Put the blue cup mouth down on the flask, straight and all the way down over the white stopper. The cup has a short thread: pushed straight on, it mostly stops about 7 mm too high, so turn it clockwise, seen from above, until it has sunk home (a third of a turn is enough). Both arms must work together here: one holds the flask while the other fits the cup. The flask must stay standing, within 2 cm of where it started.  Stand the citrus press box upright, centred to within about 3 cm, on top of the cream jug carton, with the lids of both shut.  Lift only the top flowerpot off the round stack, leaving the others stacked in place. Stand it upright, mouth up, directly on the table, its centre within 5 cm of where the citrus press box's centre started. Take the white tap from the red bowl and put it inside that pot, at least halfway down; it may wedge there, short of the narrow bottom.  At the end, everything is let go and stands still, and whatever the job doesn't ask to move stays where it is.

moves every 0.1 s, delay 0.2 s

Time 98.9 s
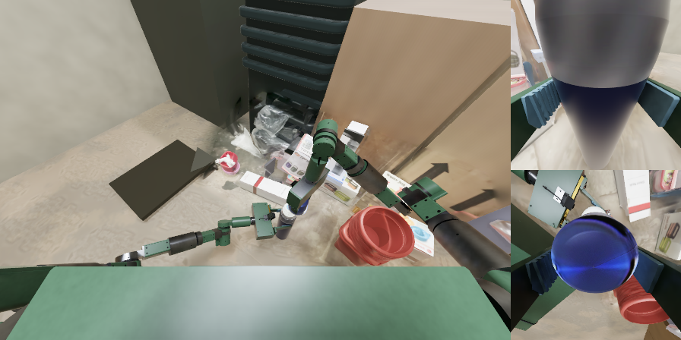C551 R537649327500600499572500569069e607617311 L534691331597517515515499401075e400645276 E500552

R497520502
R499521500
R500521500
R501520500
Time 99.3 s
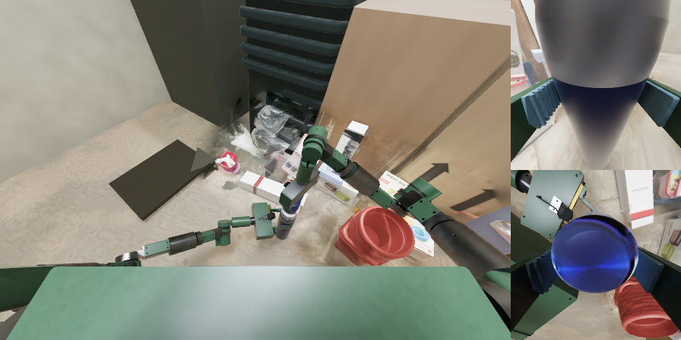C551 R533657329500600500572500570069e606619309 L534691331597517515515499401075e400645276 E500552

R501520500
R500517500e498512489
R500514499e496513489
R500512499499501500504
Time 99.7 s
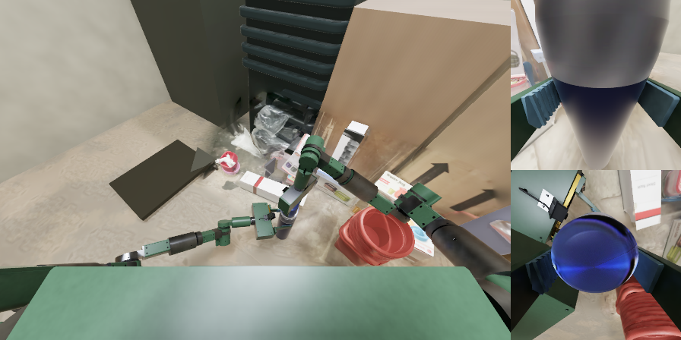C551 R534666329500600499571501570069e607622306 L534691331597517515515499401075e400645276 E500552

R500510499
R500505500500504500500
R500502500500509500500
R499501500500515500500
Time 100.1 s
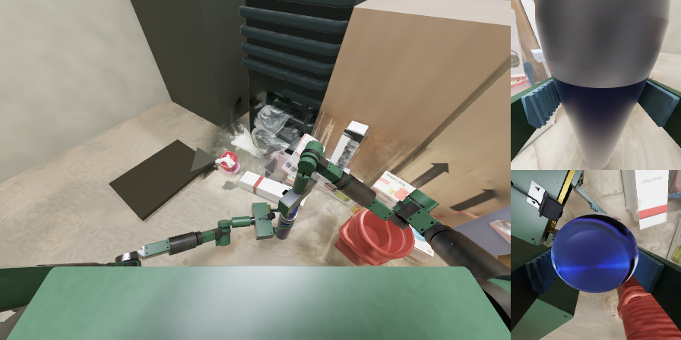C551 R534669329500600499574501567069e606625303 L534691331597517515515499401075e400645276 E500552

R499501500500520499500
R500501499500524499500
R499501499500527500500
R499501500500528500500
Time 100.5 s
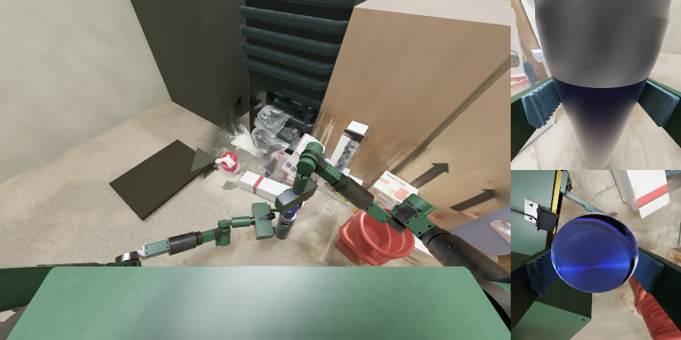C551 R533670329500600499591500542069e604628300 L534691331597517515515499401075e400645276 E500552

R499501500500529500500
R499502499500529500500
R499502499500528500500
R499501500500529499500e494504495
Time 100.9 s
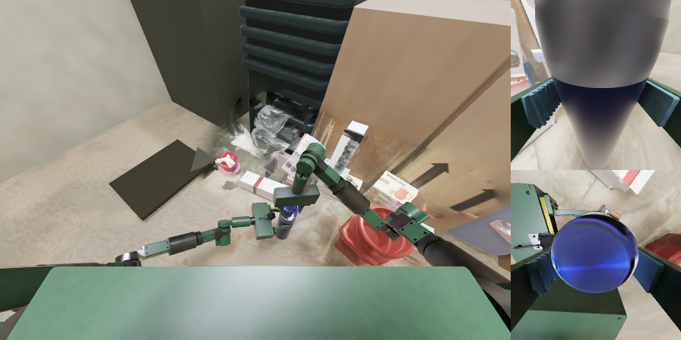C551 R533670329499600499600501499069e600632296 L534691331597517515515499401075e400645276 E500552

R499501500500528499500e494503497
R499501501500528500500
R499501501500529500500
R499501500500529500500
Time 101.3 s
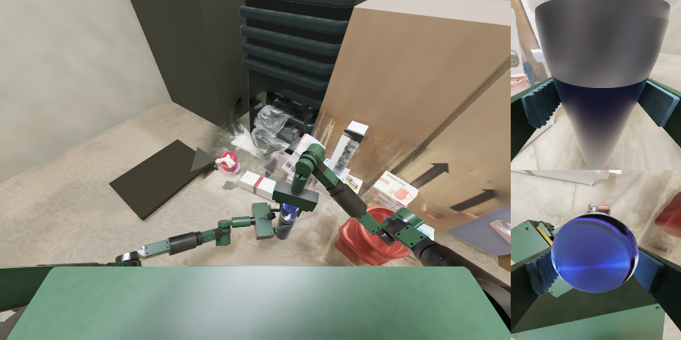C551 R532670329499600499590500455069e596635293 L535691331597517515515499401075e400645276 E500552

R499501500500529500500
R500501500500529499500e492505494
R500501500500529499500e493504495
R500502501500529500490
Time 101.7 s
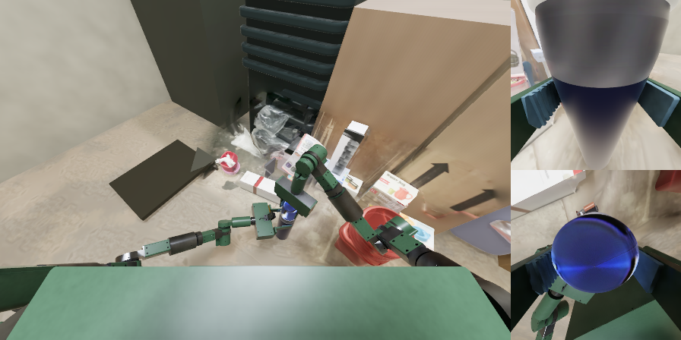C551 R531670329499600499561500421069e591638289 L535691330597517515515499401075e400645276 E500552

R500502500500528500490
R500501500500524499504
R499501501500522500500
R500501500500516500490
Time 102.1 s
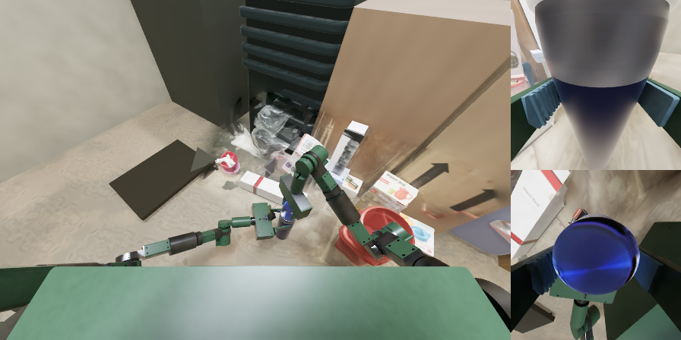C551 R532671330500600499527499404069e588640286 L535691330597517514514500401075e400645276 E500552

R500501499500511500493
R500501500500508500493e504499503
R500501500500504500493e505498505
hold
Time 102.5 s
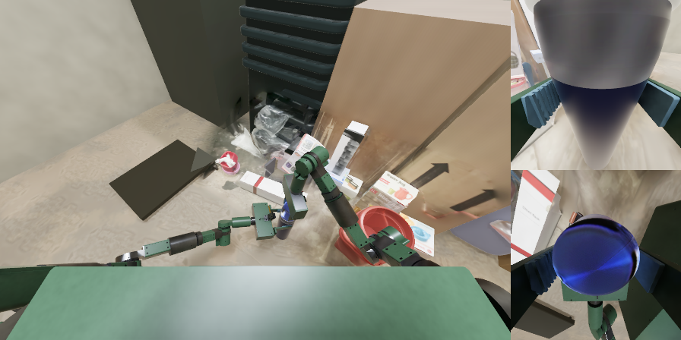C551 R531671330499600499512499401070e586641284 L535691330597517514514500401075e400645276 E500552

hold
hold
R501500501500502500517 L500500500500500500514
R501500500500501500517 L500500500500500500512
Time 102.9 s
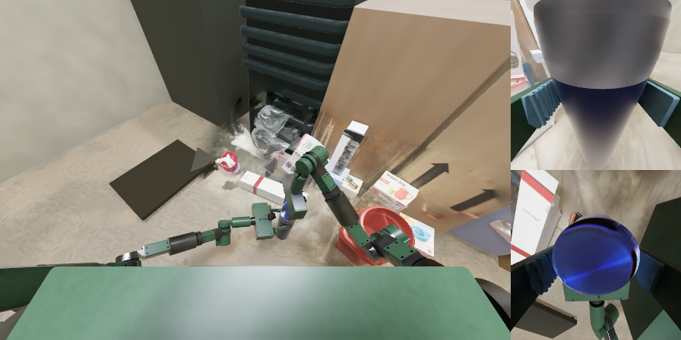C551 R531671330499600499511499401069e587640285 L535691330597517514514500401075e400645276 E500552

R500500500500498500506
hold
hold
hold
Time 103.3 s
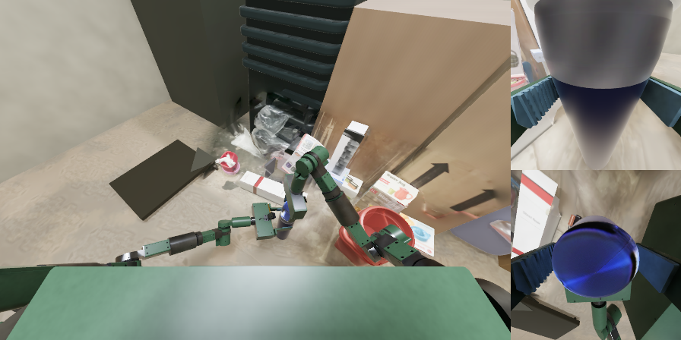C551 R532671330499600499509499400086e587640285 L535691330597517514515499401087e400645276 E500552

R500494500 L494499498
R500488500 L487498497
R499475500 L473497496
R499465501 L462494495
R501467501501498501500e501487521 L460495495500498502500e464503479
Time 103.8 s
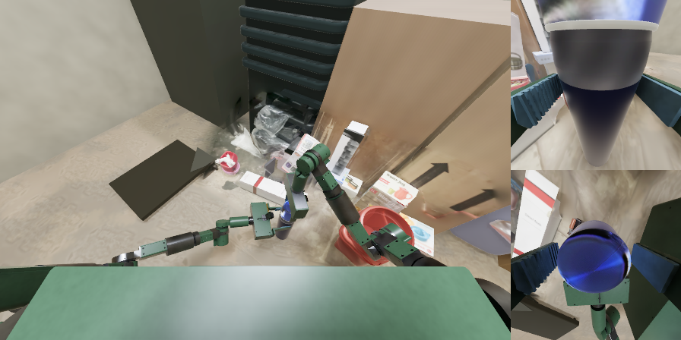C551 R533666330501600499509499400086e587638288 L529689330597517515515500401087e394645274 E500552

R503471501502496501500e510486521 L462496495500496503500e467503474
R508480500505492502500 L473498497500493505500
R512488500507489504500 L482500500499490507500
R529493497508484504500 L484498507499486512500
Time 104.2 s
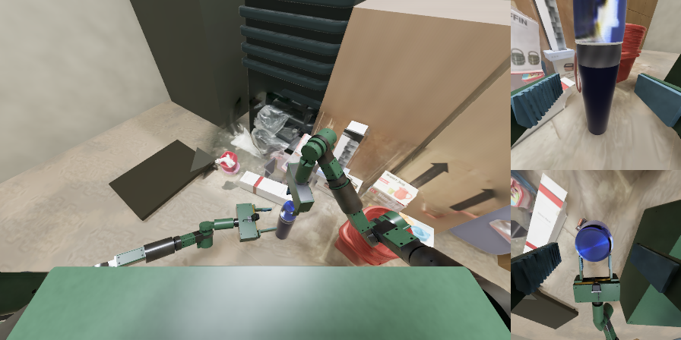C551 R533652330498600503516504401086e591634293 L514687329595521521522500402087e380645269 E500552

R544494494510480503500e568497494 L483496512499482516500
R555496492510478500500e581491490 L478490523499483522489
R561497491510477498500 L475487530496484526489
R562496490510478496500 L468481533490488531488
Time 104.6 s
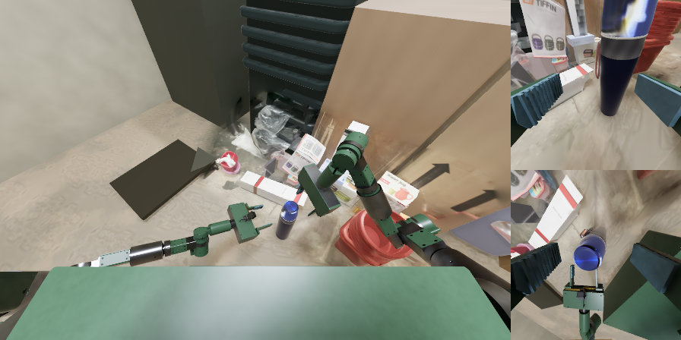C551 R550650327490598515545518412086e613633290 L507685334581540543543508410080e374642272 E500552

R562496489510477494500 L466472535490494531490e522483551
R561494488510476492500e577470466 L466463538491500528488e521469565
R561492487510476490500e574463460 L467461536489504526491
R562490487510477488500 L466456535488507525491
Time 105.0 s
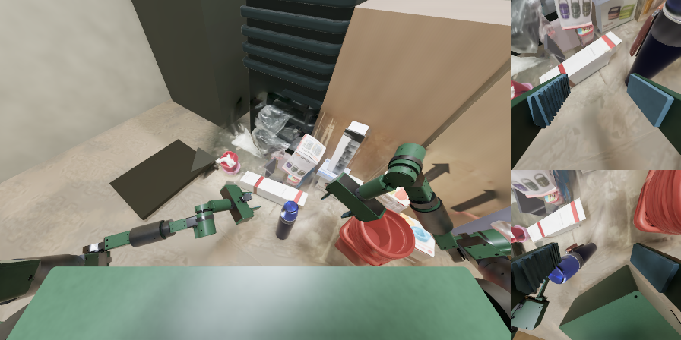C551 R575647322490596527575525439086e645624276 L491676349548578541547517413063e380633289 E500552

R561489486510478487500 L466454533487510525493e530451556
R559489486510478486500 L469453528487512523500e538458543
R559489486510479485500 L474455520486513521500
R552491488508483487500 L478460517488512518500
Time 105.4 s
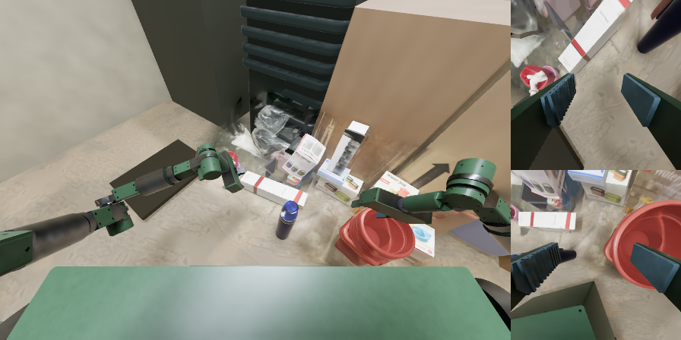C551 R601643317495592539595516475086e672604254 L476657363518597519526513404055e391613315 E500552

R544493489506487489500 L483465514489510515500e534468520
R530495492504491493500 L489477509492507510500e530487508
R520497495502495496500 L495487504495505505500
R510499498501498498500 L497494502498503503500
